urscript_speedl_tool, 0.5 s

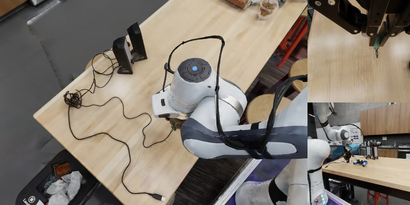R 80 691 258, -2 100 0, -79 -2 62, 8. Camera 745, 1 89 45, 100 -1 0

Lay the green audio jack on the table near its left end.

speedl(in_tool([0.173, 0.092, 0.002, 0.00, 0.01, 1.59]), a=5)
rq_move(255)
